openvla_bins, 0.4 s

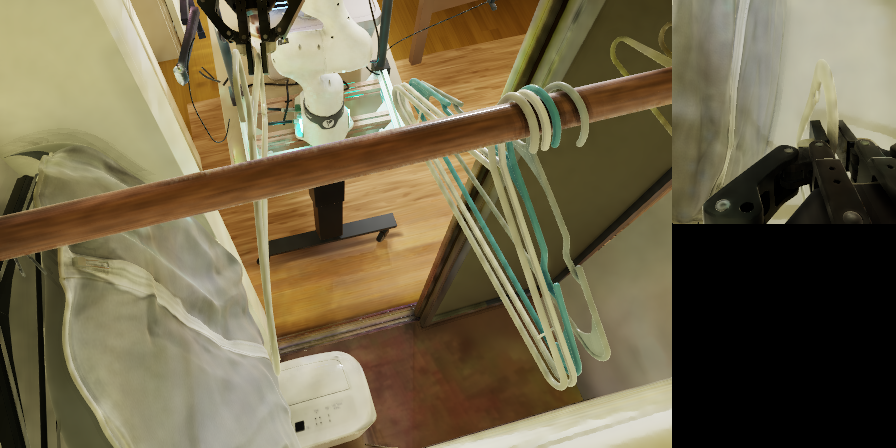R -97 -200 638, 7 98 18, 100 -8 2, 9. Camera 1394, 0 -42 -91

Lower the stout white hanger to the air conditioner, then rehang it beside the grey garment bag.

130 146 106 129 127 125 0
